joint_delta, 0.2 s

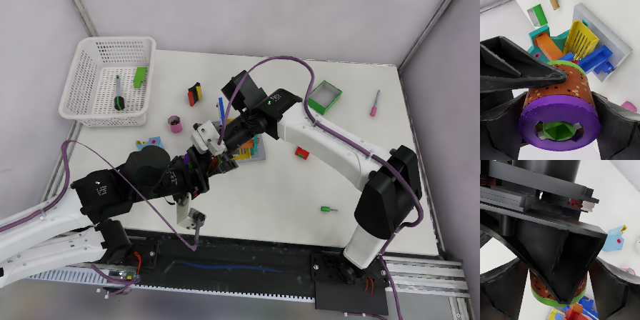R joints 48 102 90 -47 -57 -75, 188 91 211, -44 76 -47, 74 61 30, 68. L joints -53 45 35 -25 3 103, 196 88 195, 46 -70 -55, -14 55 -82, 68. Camera -122 -14 829, 46 2 -89, 7 -100 1

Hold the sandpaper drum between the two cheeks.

R500499498503500501459 L504499502501501498460
